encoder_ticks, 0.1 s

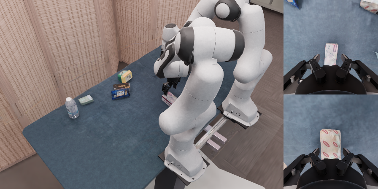R joints 2 24 5 -131 -5 154 73, 526 -178 25, 0 0 -100, -96 28 0, 85. L joints -14 -9 -25 -161 -6 153 -85, 294 23 99, 2 2 -100, 9 -100 -2, 78. Camera -314 776 1078, 52 -45 -73, -65 -76 1
2071,2320,2107,563,1992,3799,2877,85,1884,1942,1760,211,1985,3790,1085,78

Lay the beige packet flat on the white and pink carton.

2070,2326,2107,568,1993,3800,2875,85,1880,1957,1770,224,1966,3784,1107,78
